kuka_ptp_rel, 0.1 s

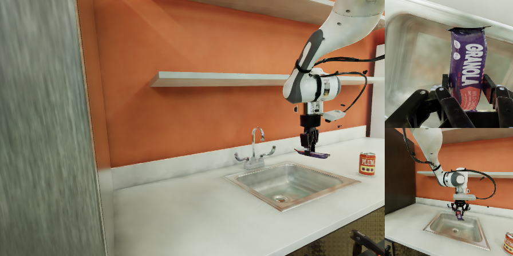R joints -24 13 -6 -125 1 139 -50, 484 -290 145, 0 -3 -100, -30 95 -3, 44. Camera -62 465 374, 92 -37 -12, -37 -93 -6

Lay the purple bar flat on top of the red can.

PTP_REL {A1 -1.55, A2 1.55, A3 -0.98, A4 2.55, A5 0.67, A6 -0.95, A7 0.27}
GRIP(3.9)
